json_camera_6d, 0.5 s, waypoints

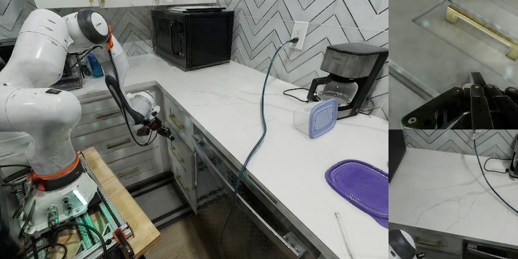R -132 53 1149, 66 63 41, -57 7 82, 0. Camera 418, -2 -82 -57
{"arm": {"position": [-0.132, 0.053, 1.149], "rotation": [-0.484, 0.776, -0.405, -0.572, 0.070, 0.817], "gripper": 0.000}}

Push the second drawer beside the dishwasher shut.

{"arm": {"position": [-0.114, 0.048, 1.161], "rotation": [-0.463, 0.781, -0.418, -0.578, 0.092, 0.811], "gripper": 0.000}}
